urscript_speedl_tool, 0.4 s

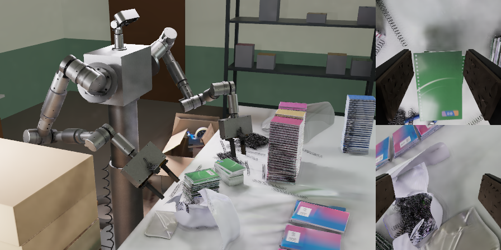R -69 722 1332, 73 63 -27, -60 40 -70, 78. L 227 767 1735, 12 97 -22, -86 0 -51, 45. Camera 922, 0 34 94, 100 0 0

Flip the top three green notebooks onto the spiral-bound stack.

speedl(in_tool([0.000, 0.000, 0.000, 0.00, 0.00, 0.00]), a=5) # right
rq_move(3) # right
speedl(in_tool([0.035, 0.021, 0.150, -0.01, 0.00, 0.02]), a=5) # left
rq_move(109) # left
